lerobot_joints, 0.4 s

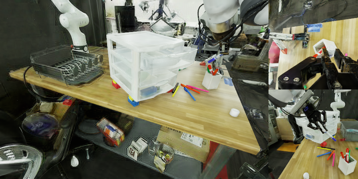R joints -33 7 36 -131 -63 121 9, 528 -131 275, 8 -72 -69, -53 56 -64, 14. Camera 183 525 443, 75 -39 -54, -45 -89 1
{"j1.pos": -32.9, "j2.pos": 7.4, "j3.pos": 35.9, "j4.pos": -131.0, "j5.pos": -63.2, "j6.pos": 121.4, "j7.pos": 8.8, "grip.pos": 16}

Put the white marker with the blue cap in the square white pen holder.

{"j1.pos": -33.3, "j2.pos": 17.8, "j3.pos": 34.7, "j4.pos": -114.3, "j5.pos": -58.4, "j6.pos": 106.5, "j7.pos": -20.2, "grip.pos": 0}
